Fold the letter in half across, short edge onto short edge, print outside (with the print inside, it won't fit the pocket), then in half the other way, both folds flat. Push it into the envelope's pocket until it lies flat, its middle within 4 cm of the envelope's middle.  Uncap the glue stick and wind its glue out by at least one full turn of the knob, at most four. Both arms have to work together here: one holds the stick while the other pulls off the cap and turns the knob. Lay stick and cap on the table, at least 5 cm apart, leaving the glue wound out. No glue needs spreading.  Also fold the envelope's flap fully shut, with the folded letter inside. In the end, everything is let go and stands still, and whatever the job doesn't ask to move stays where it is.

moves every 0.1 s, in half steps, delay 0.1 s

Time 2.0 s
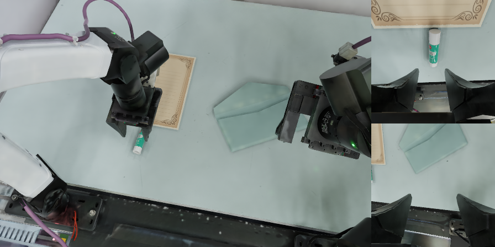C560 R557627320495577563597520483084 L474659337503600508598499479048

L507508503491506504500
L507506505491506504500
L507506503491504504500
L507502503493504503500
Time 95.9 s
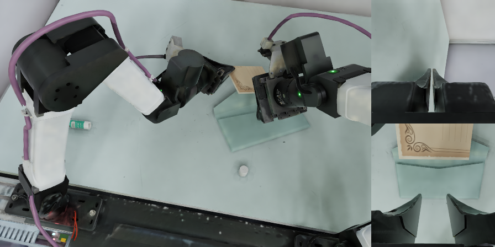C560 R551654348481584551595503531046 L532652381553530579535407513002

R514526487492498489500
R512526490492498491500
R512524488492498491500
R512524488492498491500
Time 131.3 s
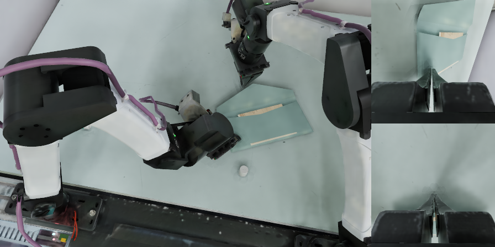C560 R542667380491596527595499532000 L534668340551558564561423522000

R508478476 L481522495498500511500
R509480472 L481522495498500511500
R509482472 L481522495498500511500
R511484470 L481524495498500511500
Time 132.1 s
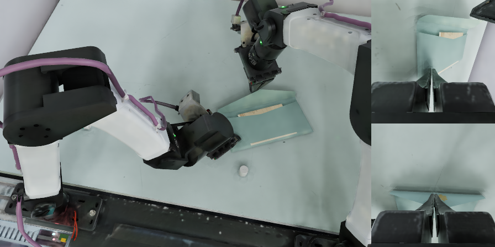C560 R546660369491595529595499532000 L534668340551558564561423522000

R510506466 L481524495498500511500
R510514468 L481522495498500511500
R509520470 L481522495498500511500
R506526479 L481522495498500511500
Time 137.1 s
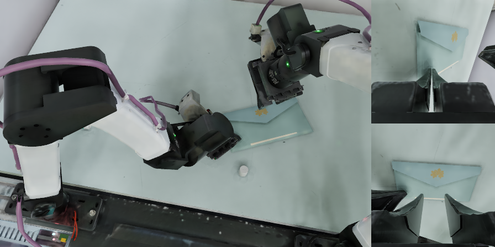C560 R552650353488592538595500532039 L534668340551558564561423522000

R512456467 L495408497505498481500
R508474478 L493408497505498481500
R507478482 L484390493506498479519
R506476487 L487380494507496474519
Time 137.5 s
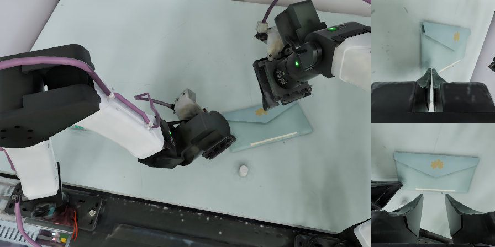C560 R553646350488592537595499532040 L531666339549560563563426522001

R504476489 L484382493507496474516
R502476491 L487384494507496472522
R501478496 L493398495507496472521
R500486500 L495412495507496474516
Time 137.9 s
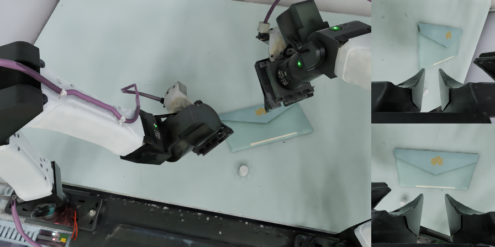C560 R554644348488592537595499532040 L525656337549560563563425522038

R500494502 L500418498507496474500
R499498504 L504420499507496472500
R499498504 L507418503507494470500
R499498504 L509418502507494470500
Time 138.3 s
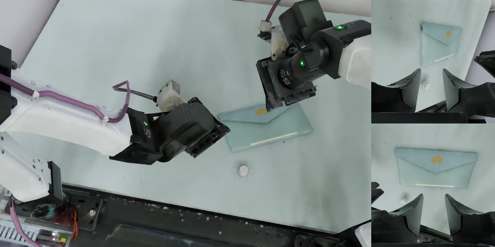C560 R554643347488592538595499532040 L522654336548561563564427522040

R499498504 L511416502507494470500
R499498504 L511416502507496470500
R497498505 L515422503506496468500
R497498505 L518426507506496468500
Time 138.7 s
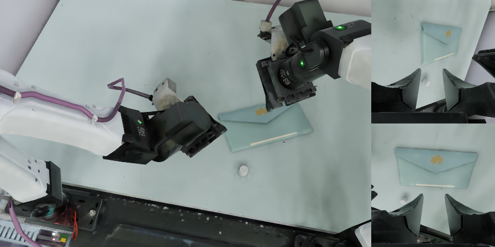C560 R554643347488592538595499532040 L520652335548561563565427522040

R499498504 L521432506506496468500
R499498506 L521432506506494468500
R499498504 L524430508506494468500
R499500504 L524430508506494468500
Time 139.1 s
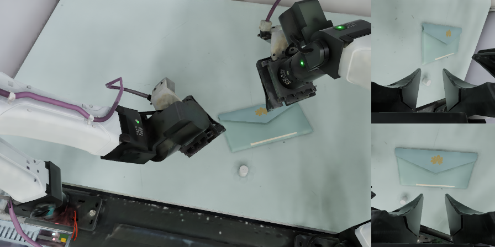C560 R554643348488592538595499532040 L519652335548561563565427522040

L524434508507496470500
L522448508505496475500
L520464507505498481500
L515480503504500487500
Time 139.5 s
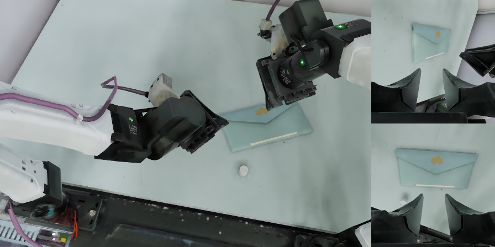C560 R554643348488592538595499532040 L520645335552556565558421522040

L513486502502500491500
L508492500
L504496501
hold
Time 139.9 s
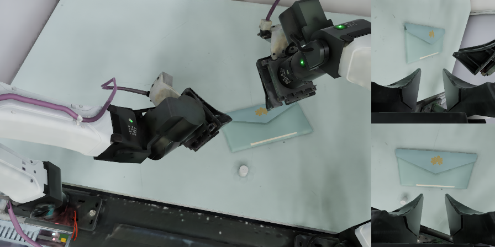C560 R554643348488592538595499532040 L522643336554552566554418521040

hold
L500504500
hold
hold
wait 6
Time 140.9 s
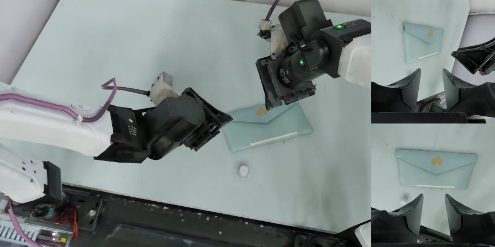C560 R554643348488592538595499532040 L522643336554552566553418521040

hold
hold
hold
hold
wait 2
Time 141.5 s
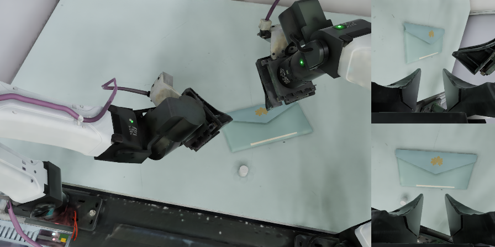C560 R554643348488592538595499532040 L522643336554552566553418521040

hold
hold
hold
hold
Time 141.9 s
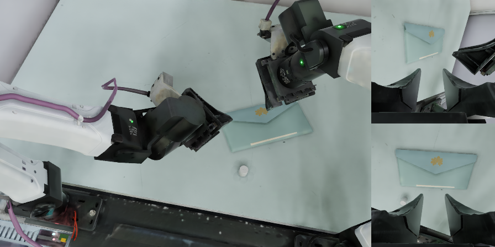C560 R554643348488592538595500532040 L522643336554552566554418521040

done
